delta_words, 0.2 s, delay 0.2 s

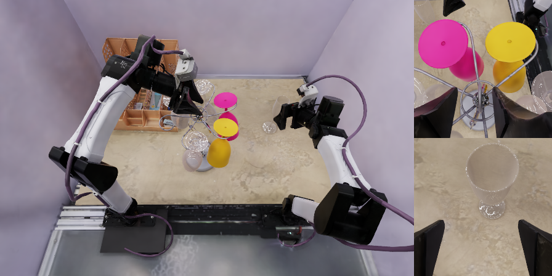R 322 666 474, -31 48 82, 94 6 33, 89. L -21 489 385, 92 37 -11, -11 -2 -99, 40. Camera 856, 0 87 48, 100 0 0

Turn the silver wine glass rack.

R right 1 up 36 near 7 tipaway 4 ccw 1 tipright 2 open 1 L down 1 near 3 ccw 1 tipleft 1 open 1
